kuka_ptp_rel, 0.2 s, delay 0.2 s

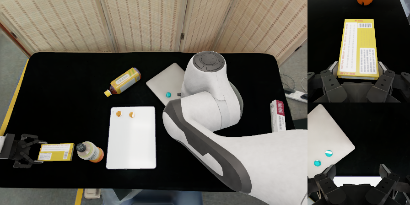R joints 37 -9 -21 -143 -5 134 61, 435 -128 195, 0 -1 -100, -100 -6 0, 85. L joints 30 29 23 -128 -40 112 125, 303 502 18, 4 -67 -74, -100 -7 0, 71. Camera 183 -19 852, 41 3 -91, 3 -100 -2

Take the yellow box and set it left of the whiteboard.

R: GRIP(85.0)
L: PTP_REL {A1 0.11, A2 0.00, A3 0.00, A4 0.00, A5 0.00, A6 -0.12, A7 0.00}
L: GRIP(85.0)
